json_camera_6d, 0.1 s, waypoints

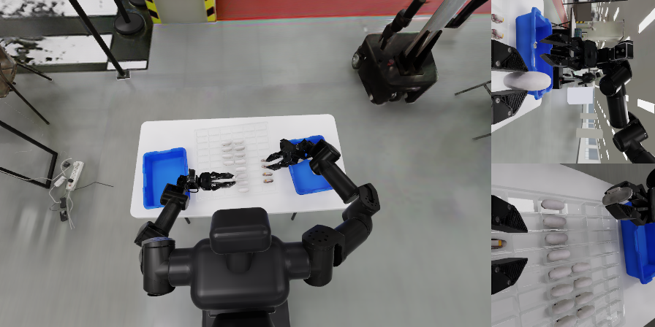R 120 2 1265, -70 28 65, -1 -92 39, 32. L -61 81 1218, 100 -6 1, 6 93 -37, 22. Camera 1328, 0 -37 -93
{"right": {"position": [0.120, 0.002, 1.265], "rotation": [-0.713, -0.264, -0.650, -0.012, -0.922, 0.388], "gripper": 0.032}, "left": {"position": [-0.061, 0.081, 1.218], "rotation": [-0.013, -0.373, -0.928, 0.057, 0.926, -0.373], "gripper": 0.022}}

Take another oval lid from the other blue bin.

{"right": {"position": [0.117, -0.003, 1.277], "rotation": [-0.774, -0.234, -0.588, -0.014, -0.923, 0.385], "gripper": 0.032}, "left": {"position": [-0.063, 0.079, 1.219], "rotation": [-0.012, -0.373, -0.928, 0.063, 0.926, -0.373], "gripper": 0.000}}
